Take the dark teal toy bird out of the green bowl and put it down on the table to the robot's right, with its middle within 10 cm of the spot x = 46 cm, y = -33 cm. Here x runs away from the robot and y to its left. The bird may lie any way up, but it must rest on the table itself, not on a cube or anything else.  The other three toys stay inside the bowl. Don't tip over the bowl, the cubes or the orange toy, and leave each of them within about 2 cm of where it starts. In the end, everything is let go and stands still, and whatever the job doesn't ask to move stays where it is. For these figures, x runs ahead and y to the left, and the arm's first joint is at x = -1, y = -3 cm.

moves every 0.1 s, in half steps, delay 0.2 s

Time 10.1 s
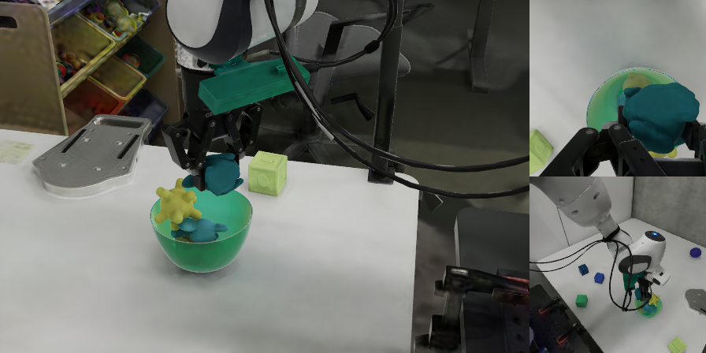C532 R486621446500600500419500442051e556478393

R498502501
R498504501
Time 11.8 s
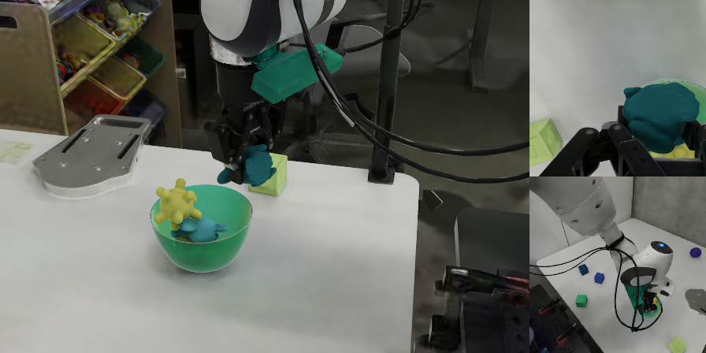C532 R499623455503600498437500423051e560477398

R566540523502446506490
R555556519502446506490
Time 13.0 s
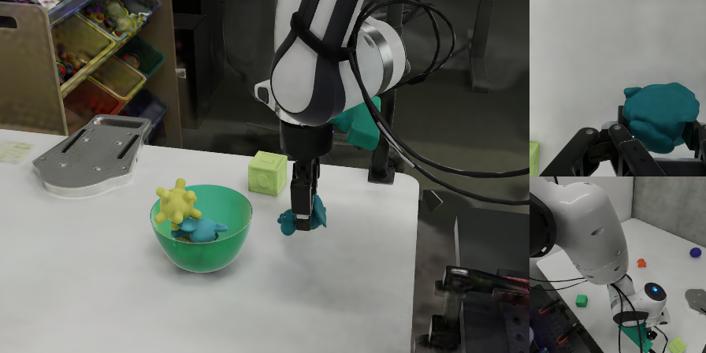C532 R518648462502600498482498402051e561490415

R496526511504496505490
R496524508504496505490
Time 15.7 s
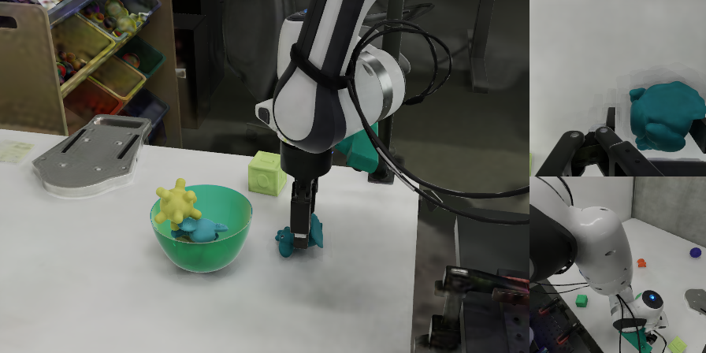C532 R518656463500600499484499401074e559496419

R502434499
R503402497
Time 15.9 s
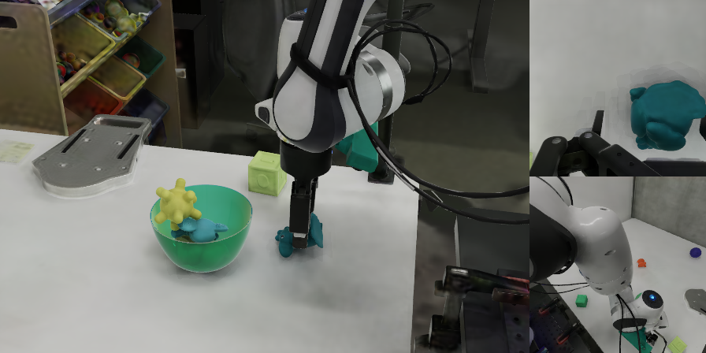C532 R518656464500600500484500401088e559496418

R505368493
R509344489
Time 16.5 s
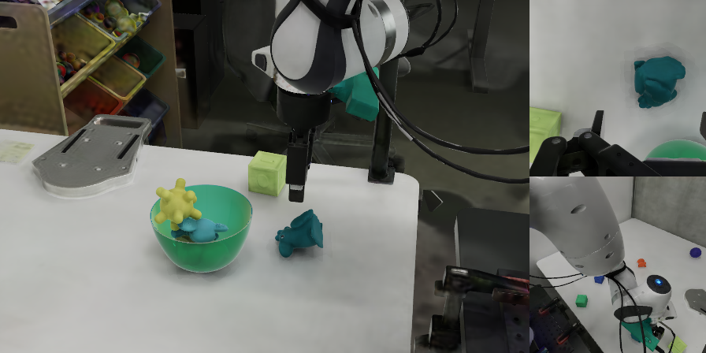C532 R516635466498600502484501401088e566482411

R508502488
R502502496
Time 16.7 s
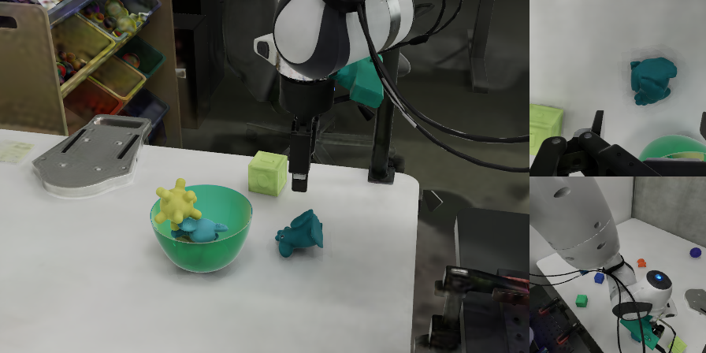C532 R517632464499600501484501401088e567479409

R496498501
R494496505
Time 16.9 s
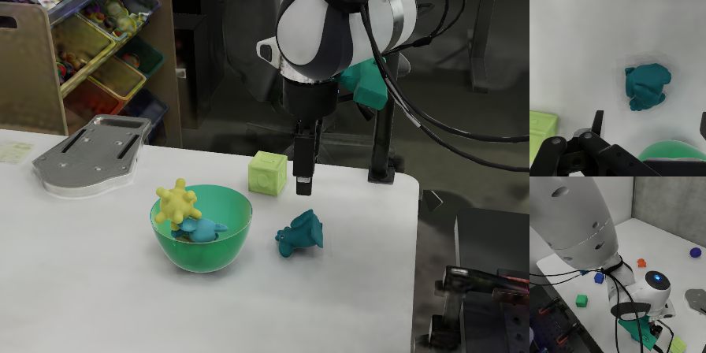C532 R519632463500600500484500401088e568479408

R494496505
R494496505
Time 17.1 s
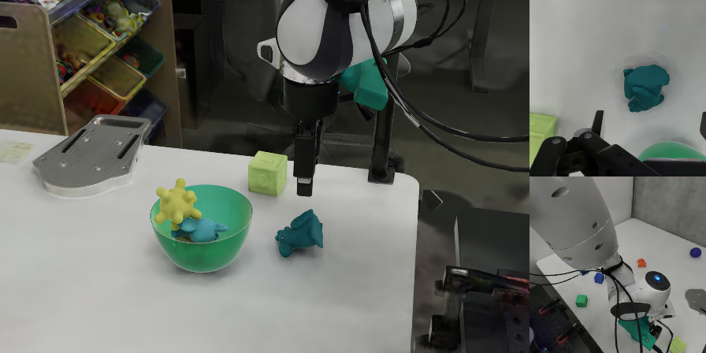C532 R519632463500600499484499401088e568479408

R495496507
R495498504
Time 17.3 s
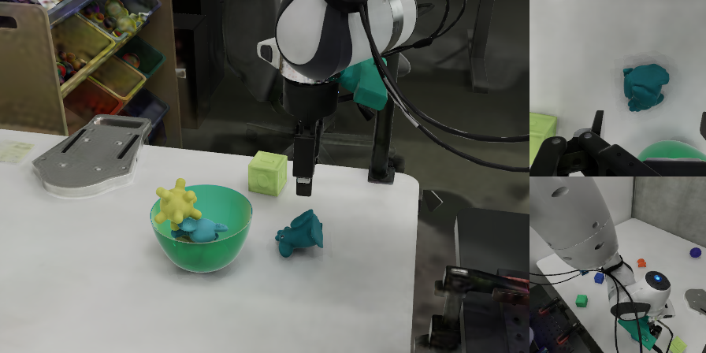C532 R518632463500600499483499401088e568479408

hold
hold
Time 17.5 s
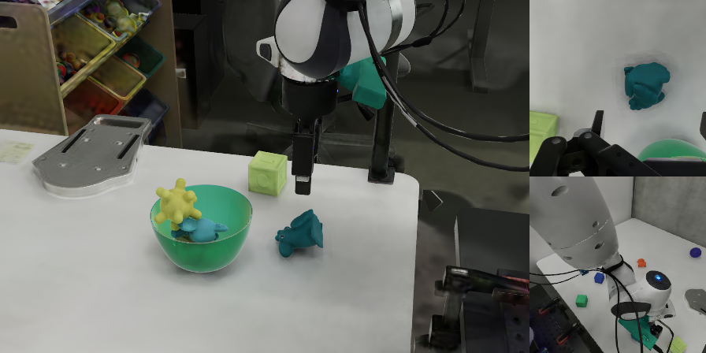C532 R518632463500600499483499401088e568479408

hold
hold
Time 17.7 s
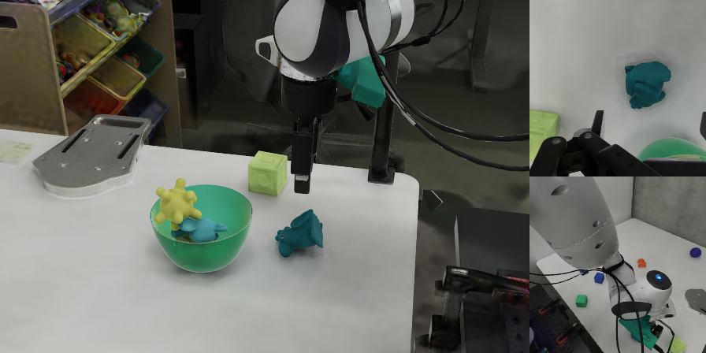C532 R518632463500600499483499401088e568479408

hold
hold
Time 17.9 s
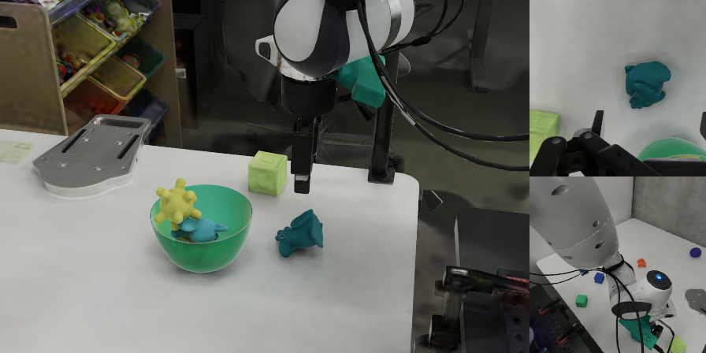C532 R518632463500600499483499401088e568479408

hold
hold
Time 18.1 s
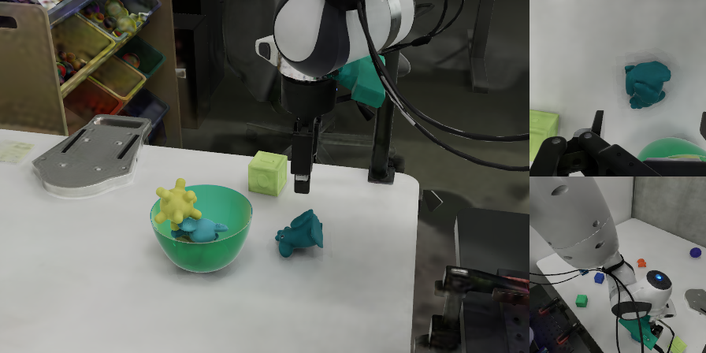C532 R518632463500600499483499401088e568479408

hold
hold
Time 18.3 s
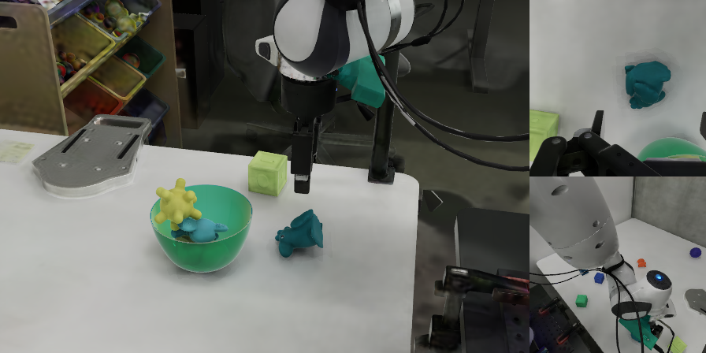C532 R518632463500600499483499401088e568479408

hold
hold
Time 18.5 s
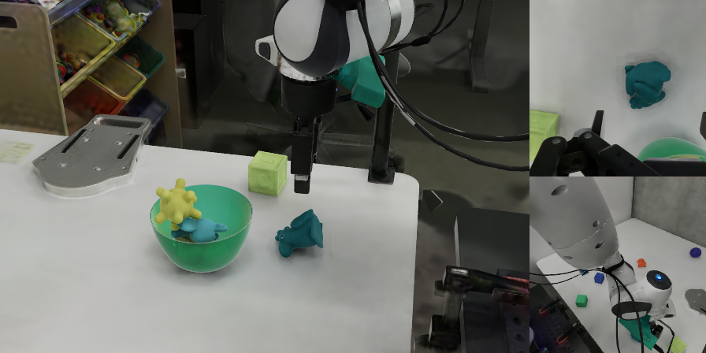C532 R518632463500600499483499401088e568479408

hold
hold
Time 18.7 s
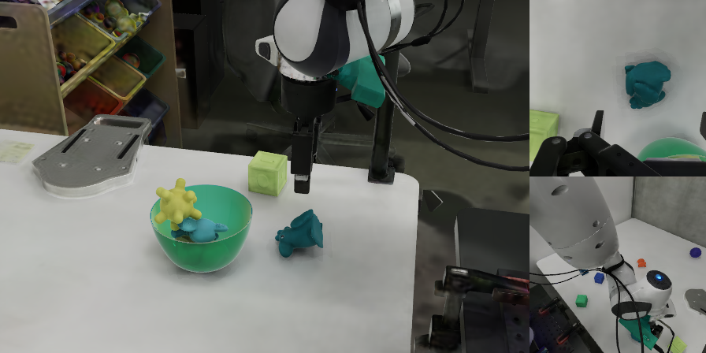C532 R518632463500600499483499401088e568479408

done
